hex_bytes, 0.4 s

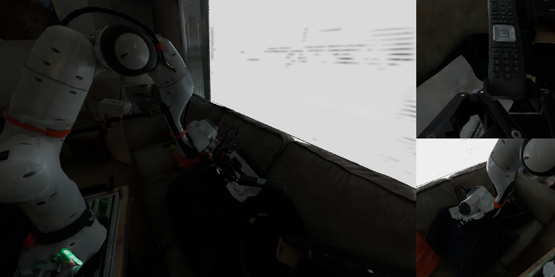R 146 522 599, 69 62 -37, -46 -1 -89, 52. Camera 969, -1 46 89, 100 2 0

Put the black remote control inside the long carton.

80A809800800800800DBC
